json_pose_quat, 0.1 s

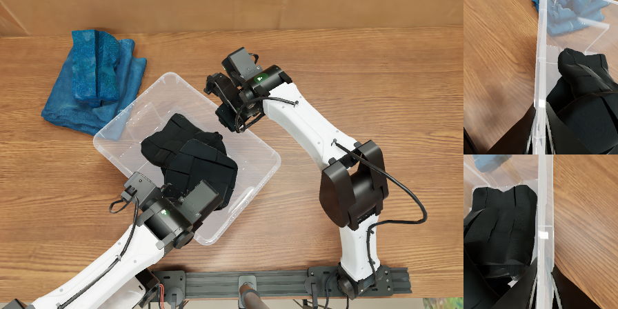R 396 48 119, 10 41 -91, 73 -65 -21, 10. L 195 209 137, 50 42 -76, 75 -65 13, 11. Camera 30 35 898, 33 -1 -94, -3 -100 0
{"right": {"position": [0.396, 0.048, 0.119], "rotation": [0.173, -0.900, -0.379, -0.130], "gripper": 0.010}, "left": {"position": [0.195, 0.209, 0.137], "rotation": [0.088, -0.843, -0.409, -0.338], "gripper": 0.011}}

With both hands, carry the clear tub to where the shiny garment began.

{"right": {"position": [0.410, 0.049, 0.147], "rotation": [0.175, -0.892, -0.379, -0.172], "gripper": 0.000}, "left": {"position": [0.201, 0.206, 0.153], "rotation": [0.073, -0.837, -0.409, -0.355], "gripper": 0.000}}
